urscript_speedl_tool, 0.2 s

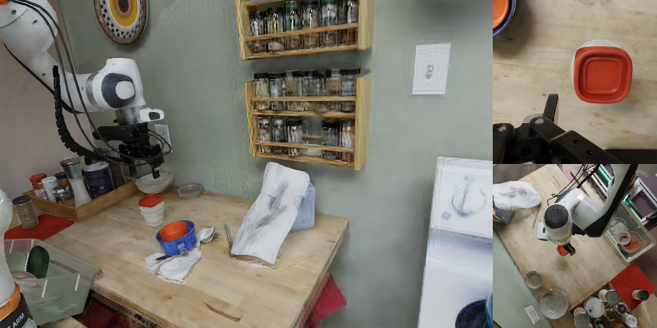R -340 331 887, 1 100 -1, -90 1 43, 87. Camera 496, -3 33 94, 100 9 0

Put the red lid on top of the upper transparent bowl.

speedl(in_tool([0.003, 0.000, -0.003, 0.00, 0.00, 0.00]), a=5)
rq_move(0)
